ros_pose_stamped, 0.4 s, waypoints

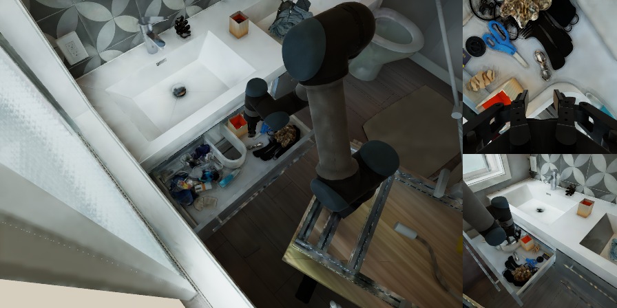R 448 71 -121, 0 0 -100, -77 64 0, 38. Camera 4 596 983, 33 -31 -89, -65 -76 2
pose: {position: {x: 0.4482, y: 0.0710, z: -0.1205}, orientation: {x: 0.423, y: -0.906, z: 0.000, w: 0.002}}
gripper: {position: 0.0379}

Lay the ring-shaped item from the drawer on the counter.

pose: {position: {x: 0.4285, y: 0.0737, z: -0.2230}, orientation: {x: 0.389, y: -0.921, z: 0.000, w: 0.002}}
gripper: {position: 0.0377}
